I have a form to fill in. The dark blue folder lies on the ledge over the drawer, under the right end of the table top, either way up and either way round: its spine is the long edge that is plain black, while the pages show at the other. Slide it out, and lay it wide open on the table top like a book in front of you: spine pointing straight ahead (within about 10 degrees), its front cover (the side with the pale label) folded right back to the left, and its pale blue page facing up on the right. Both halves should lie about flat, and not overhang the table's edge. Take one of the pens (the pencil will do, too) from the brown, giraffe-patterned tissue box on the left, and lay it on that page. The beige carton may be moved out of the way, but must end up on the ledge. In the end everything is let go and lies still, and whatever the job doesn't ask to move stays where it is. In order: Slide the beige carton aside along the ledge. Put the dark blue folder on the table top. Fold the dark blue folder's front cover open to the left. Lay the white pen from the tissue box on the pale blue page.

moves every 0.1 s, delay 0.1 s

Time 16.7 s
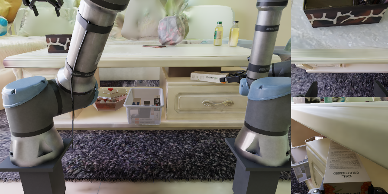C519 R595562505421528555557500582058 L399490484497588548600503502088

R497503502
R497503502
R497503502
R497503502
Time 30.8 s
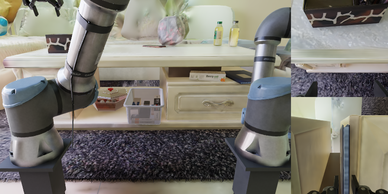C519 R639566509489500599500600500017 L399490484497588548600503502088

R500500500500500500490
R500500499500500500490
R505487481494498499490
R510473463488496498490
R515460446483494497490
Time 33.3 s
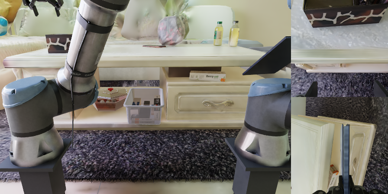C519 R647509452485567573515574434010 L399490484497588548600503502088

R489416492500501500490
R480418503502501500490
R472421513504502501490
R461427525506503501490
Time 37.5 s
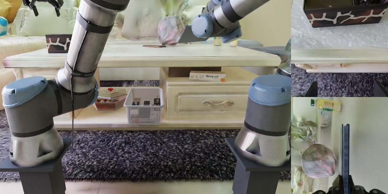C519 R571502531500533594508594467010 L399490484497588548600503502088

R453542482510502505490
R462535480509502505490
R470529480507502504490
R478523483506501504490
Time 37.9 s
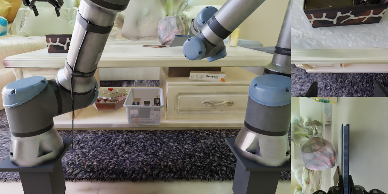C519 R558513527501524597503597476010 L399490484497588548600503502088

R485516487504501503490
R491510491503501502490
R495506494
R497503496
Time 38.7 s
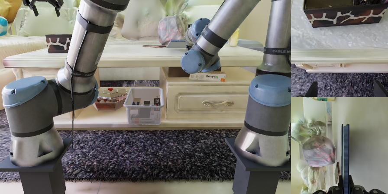C519 R554517523501521598500598479010 L399490484497588548600503502088

R500502499488500500540 L500500500500500500460
R500504499481500500540 L500500500500500500460
R501504500476500500540
R501506499473500500534 L500500500500500500460
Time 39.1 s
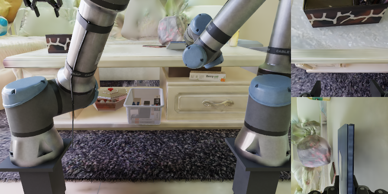C519 R553518523501531595500595469036 L399490484497588548600503502064

R502507498471500500519 L500500500500500500462
R502509497470500501505 L500500500500500500477
R503510497470500501505 L500500500500500500478
R503511497472500501500 L500500500500500500483
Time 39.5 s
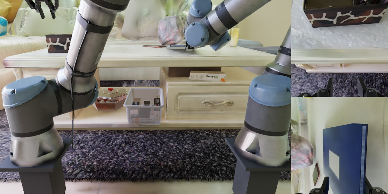C519 R553520523501550587501587450055 L399490484497588548600503502037

R503512496473500501500 L500500500500500500494
R502511496476500501500
R502511496478500501500
R501510497482501500500
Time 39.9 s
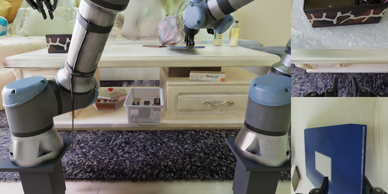C519 R554523523501568573501573432055 L399490484497588548600503502026

R501510497485501500500
R501508498488500500500
R501506498491500500500
R501500494494500501500
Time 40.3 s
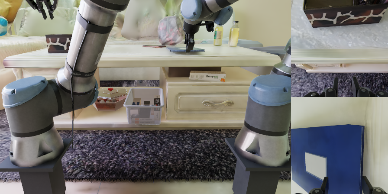C519 R554526522502577564501564423055 L399490484497588548600503502026

R501494490496500501500
R500493490
R500486492
R500482495
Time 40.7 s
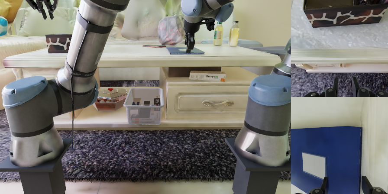C519 R554526520502580560501560420055 L399490484497588548600503502026

R500478497
R500476498
R500479499
R503473503 L520487500503508499500
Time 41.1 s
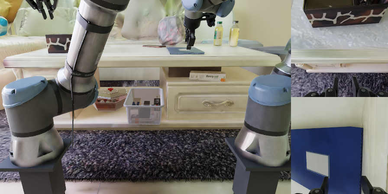C519 R554522519502580560500560420055 L399490484497588548600503502026

R507466508 L541474500505515497500
R510458512 L560462500508523496500
R513453515 L573454500509527495500
R514450516 L580450500510530495500
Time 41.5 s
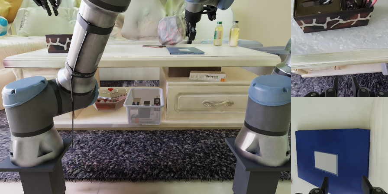C519 R555514521501580560500560420055 L406485484503586551600501492026

R511461512 L563460499508523496500
R512461512 L564459499508524496500
R509472508 L546471499506517497500
R506480506 L532479499504512498500
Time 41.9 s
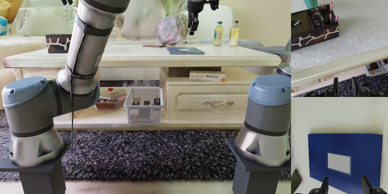C519 R558504524501580560500560420055 L423475484518582554596499471026

R504487503 L519488499502507499500
R502493502 L509494500501504499500
R502496501 L505497500
R501497500 L502498500
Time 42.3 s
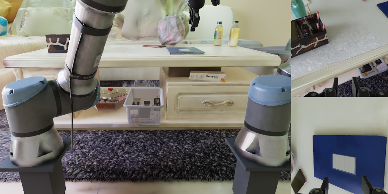C519 R559501525501580560500560420055 L429471484523580555593498463026

R501498500
hold
hold
hold
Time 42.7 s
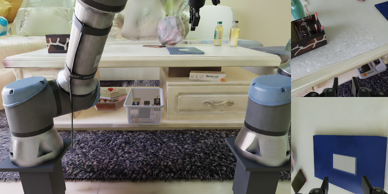C519 R559500526501580560500560420055 L429471484524580555593498462026

hold
R501502502500499499500
R503505508500497496500
R506511518499493492500
R510518530499489487500
R515526541498485483500
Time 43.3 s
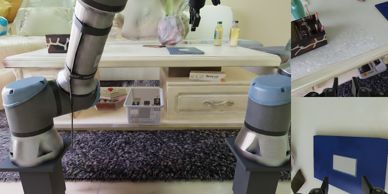C519 R560501527502580560504560420055 L429471484524580555593498462026

R521533549497482479500
R527539555496479477500
R532544558495477475500
R535547558494477475500
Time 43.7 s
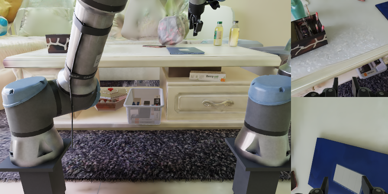C519 R564508538507581559525556421055 L429471484524580555593498463026

R537548555494478476500
R536546549494480479500
R532540541494483482500
R525531530495487487500
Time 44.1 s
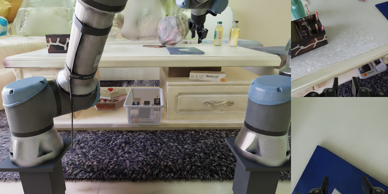C519 R572519552512581557550544425055 L429471484524580555593498463026

R517521519497491491500
R510512511498495495500
R505507506499497497500
R502503503
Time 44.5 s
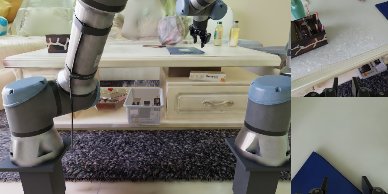C519 R577525557515582555560537429055 L429471484524580555593498463026

R501502502
hold
hold
L500500503
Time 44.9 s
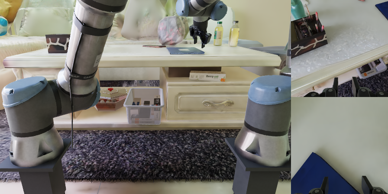C519 R578526558515582555561536429055 L429471484524580555593498463026

L499500510500501501500
L499501522500502501500
L499503536500504501500
L502506553501506501500
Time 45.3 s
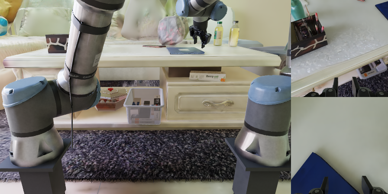C519 R578526558515582555561536429055 L429471486524580555592498462026

L508510569501508501500
L518516584502510501500
L532523597503511501500
L549532606503512501500
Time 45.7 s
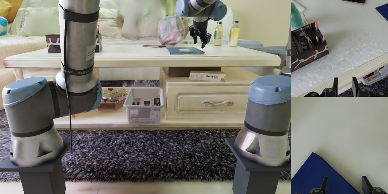C519 R578526558515582555561536429055 L431474504528580553589499455026

L570542612504513500500
L560535586503510500500
L577543585503510499500
L594551581504510499500
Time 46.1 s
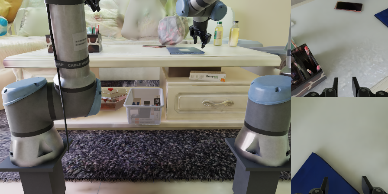C519 R578526558515582555561536429055 L445482529533579552584501446026

L579542562503508499500
L597552561504509498500
L613559555504510497500
L593549542503508498500
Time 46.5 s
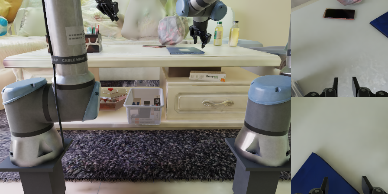C519 R578526558515582555561536429055 L463493543537577552580501441026

L608557536503509497500
L617562528503509497500
L594550519503507497500
L601554513503507497500
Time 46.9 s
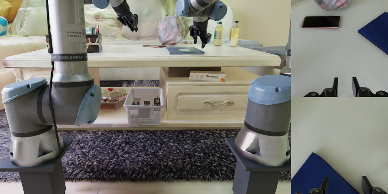C519 R578526558515582555561536429055 L489506553543575551576501435026

L600554505503507496500
L599554500502506496500
L589549496502506496500
L569538495501504497500
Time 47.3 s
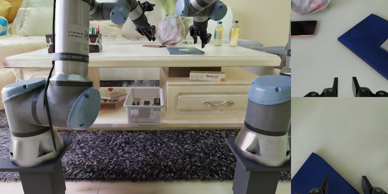C519 R578526558515582555561536429055 L513519556548572550572500430026

L545526496501503498500
L526515497
L513508499
L506504500
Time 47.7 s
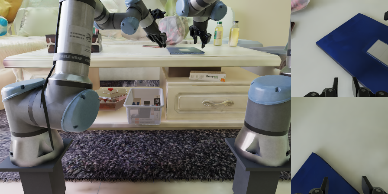C519 R578526558515582555561536429055 L526527554551571549569500428026

L503502501
hold
hold
hold
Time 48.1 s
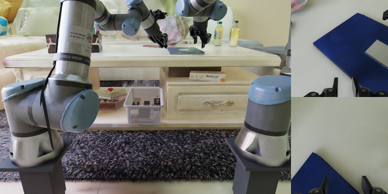C519 R577526558515582555561536429055 L527527554551571549569500428026

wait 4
R499501500 L500501500
R499502500 L500502499
R499503500 L500503499
R499504500 L500504499
R499505500 L501505499
R499506500 L501506499
R499505500 L501506499
R499505500 L501506499
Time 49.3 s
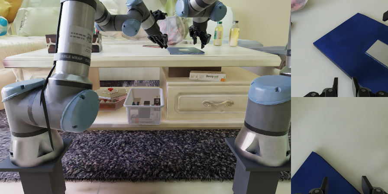C519 R577527558515582555561537430055 L527528555551571549569500428026

R499505501 L501506499
R499505501 L501506499
R499505501 L501506499
R499505500 L501505499500499500500
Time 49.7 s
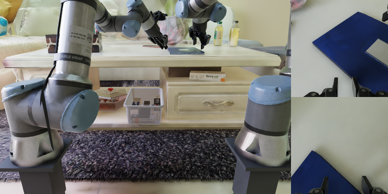C519 R577527558515582555561537430055 L528529555551571549569500428026

R499505500 L501505499
R500504500 L501504499
R500504500 L500504499
R500503500 L500503499
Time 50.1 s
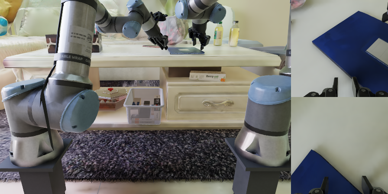C519 R576528558515582555561537430055 L528530555551570550570500429026

R500502500 L500503499
L500502499
L500502499
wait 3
R500501500
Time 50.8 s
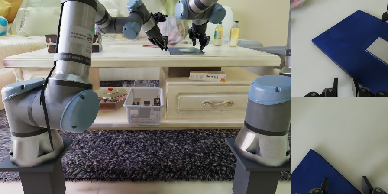C519 R576529558515582555561536429055 L528530554551571550570500429026

R499501500 L501500500
R498501500 L502500500
R497501500 L502499500
R497501500 L502499500
R496500500 L502499500
R496500500 L502498501
R496500500 L502498501
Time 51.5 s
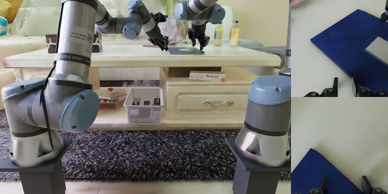C519 R576529558515582555561536429055 L528531554551571549570500429026

R496500500 L503498501
R496500500 L502499501
R497500500
R497500500
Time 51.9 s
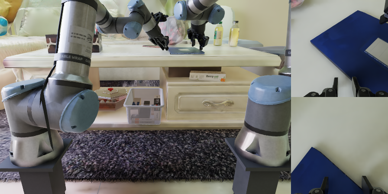C519 R575529558515582555561536429055 L529530554551571550570500429026

R498500500
R498500500
R498500500
R498500500
R498500500
R498500500
R497497500
R497494500
R496488500
R496483501
R495477501
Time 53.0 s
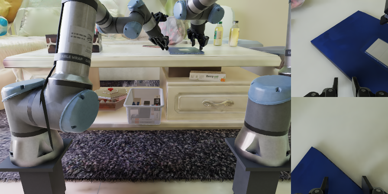C519 R575529558516582555561536429055 L529530555550570550570500429026

R494473501
R493470500 L501501499
R492468500 L501501498
R491468500 L501501498
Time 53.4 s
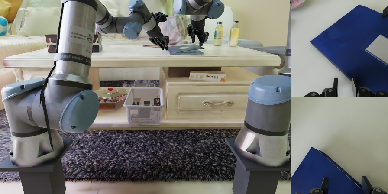C519 R574523558516582555561536429056 L529530555550570550570500429026

R490469500 L501501498
R490473500 L501501498
R490476500 L501501498
R492483500 L501501498
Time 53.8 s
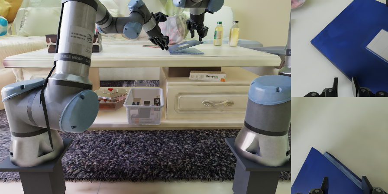C519 R573516558516582555561536429056 L529530555550570550570500429026

R493488500 L501501498
R495492500 L501501498
R496495500 L501501498
R496497500 L501501498
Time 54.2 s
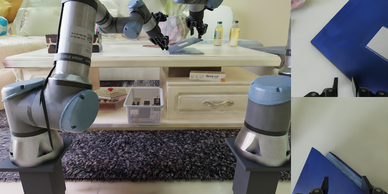C519 R572514558516582555561536429056 L529530555550570550570500429026

R496497500 L501501498
R497498500 L501501498
R497498500 L501501498
R501499500501499503500 L501501498
R506499500501499505500 L501501498
R508500500501499511500 L501501498
R510501501500499516500 L501501498
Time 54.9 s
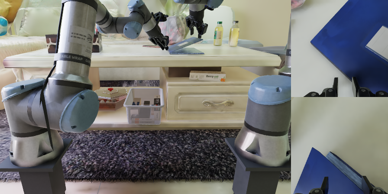C519 R572513558514582555560537429056 L529530555550570550570500429026

R509501502500499522500 L501501499
R507502503501500527500
R504503504501500531500
R502503505501500533500
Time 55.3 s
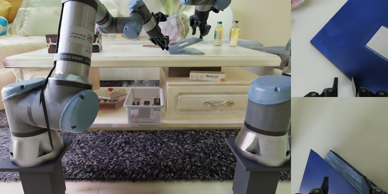C519 R574514559500583555554547430055 L529530555551570550570500429026

R500504505501500534500
R498504506501500535500
R496504505501500534500
R495504505501500534500
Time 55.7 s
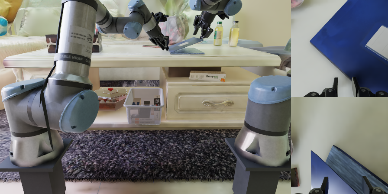C519 R574515560477580556538560430055 L529530554551571550570500429026

R493503504501500530500
R492503503501500527500
R490496502501500521500 L494495498499501503500
R488490501500499516500 L488491495499502505500
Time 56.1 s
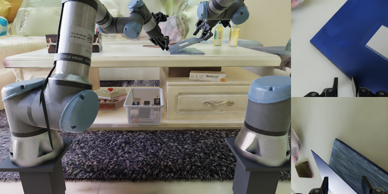C519 R572516561457571556521568430055 L529530554551571549570500429026

R488484500500499511500 L482485493498503507500
R488480500500499507500 L478479493499503508500
R488476501500500504500 L475478492499504509500
R488474501 L475477492499504509500
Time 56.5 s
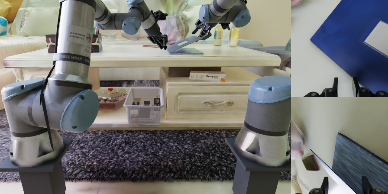C519 R569514561450566556514570430055 L526528553548574547568502427026

R486473500 L474477491499504509500
R486473500 L474476491498504509500
R486474500 L474476491498504509500
R485474500 L474476491498504509500
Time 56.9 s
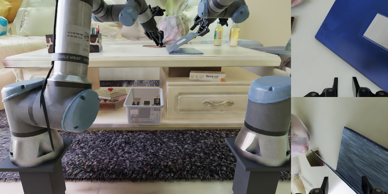C519 R566509561449566556513570430055 L520524550544578544565506425026

R485475500 L474476491498504510500
R484475499 L474477491499504510500
R483476499 L474477491499504510500
R483477499 L474477491499504509500
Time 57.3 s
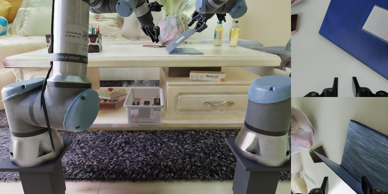C519 R562503561449566556513570430055 L514519548539583541562509422026

R482477499 L474476491499504509500
R482478499 L474476491498504509500
R481478499 L474476491498504509500
R480479499 L474476491498505510500
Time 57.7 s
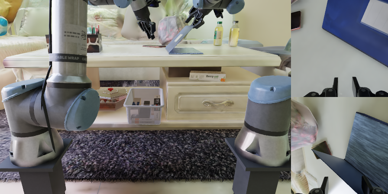C519 R558499561449566556513570430055 L508514546534586538559513420026

R480480499 L476481492499504509500
R479481499 L478486493499504508500
R479482499 L480491493499504508500
R479483498 L481494494499503507500
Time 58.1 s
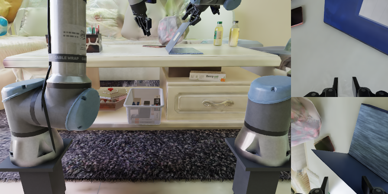C519 R553495561449566556513570430055 L502510544528589535554515418026

R479483498 L482496494499503507500
R479483498 L482496494499503507500
R479483498 L482497494499503507500
R483486498 L485497495499503506500
